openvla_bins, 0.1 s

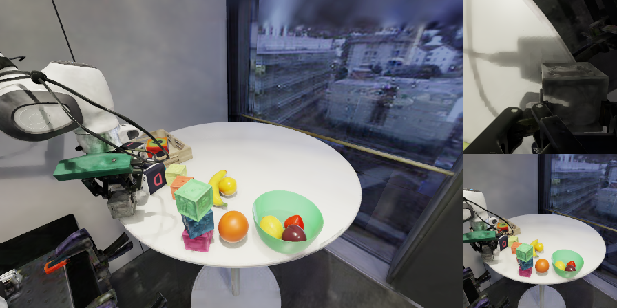R -301 129 529, -1 88 48, -97 10 -20, 48. Camera 399, -1 -88 -48

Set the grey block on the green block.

128 120 124 128 128 128 25
